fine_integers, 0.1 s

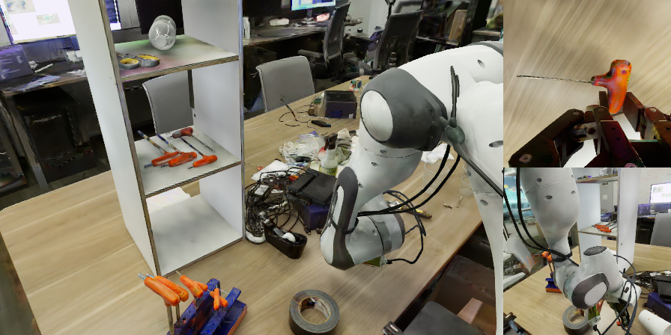R 461 -254 69, 18 -27 -95, 83 55 0, 17. Camera 61 432 836, 65 -54 -53, -63 -77 0
46146,-25390,6893,13467,25084,-2223,1728

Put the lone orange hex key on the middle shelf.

46188,-25478,6792,13501,25058,-2245,0
